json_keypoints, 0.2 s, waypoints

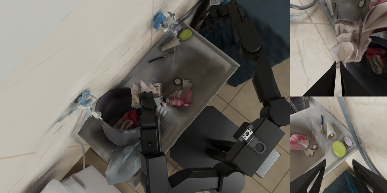R 608 -426 319, 44 58 -69, 79 -61 0, 68. L 554 151 527, 54 -35 -76, -60 48 -65, 10. Camera 414 296 1615, 12 -13 -99, -75 -66 -1
{"right": {"points": [555.0, -495.4, 401.9, 573.1, -399.4, 319.5, 643.1, -453.2, 319.5]}, "left": {"points": [489.4, 193.2, 618.6, 545.4, 157.8, 517.3, 563.3, 143.5, 536.7]}}

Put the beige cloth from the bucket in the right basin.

{"right": {"points": [556.2, -495.9, 401.6, 572.7, -399.1, 319.3, 643.6, -453.2, 318.3]}, "left": {"points": [475.3, 145.5, 619.2, 532.4, 108.2, 519.9, 543.8, 97.7, 532.5]}}
